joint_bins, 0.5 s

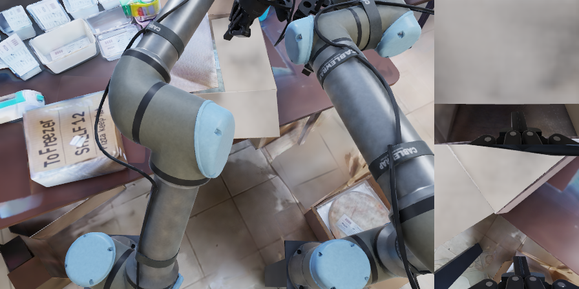R joints -72 -87 -99 -83 98 -43, 478 -227 291, -2 15 -99, 87 -48 -9, 0. L joints -114 -130 -48 -110 115 53, 617 -18 257, -9 48 -87, -99 -16 1, 0. Camera -46 -9 1005, 39 1 -92, 3 -100 0

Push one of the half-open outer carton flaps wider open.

120 118 140 124 131 100 0 129 133 117 135 129 129 1
